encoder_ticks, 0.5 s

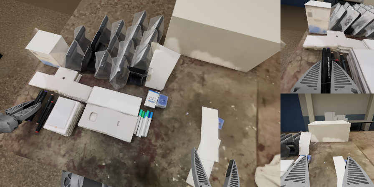R joints -145 -6 38 -160 47 -20 -15, 329 -458 224, 87 -32 -37, -36 -93 -5, 119. L joints 67 55 11 -107 -59 46 -2, 602 247 48, 66 -35 -67, -38 -92 10, 30. Camera 386 -205 710, 34 -7 -94, -8 -100 5
400,1978,2485,225,2579,1822,1874,119,2815,2672,2176,832,1378,2568,2025,30

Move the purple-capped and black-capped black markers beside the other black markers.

400,1978,2485,225,2579,1822,1874,119,2812,2663,2207,872,1414,2526,1999,23
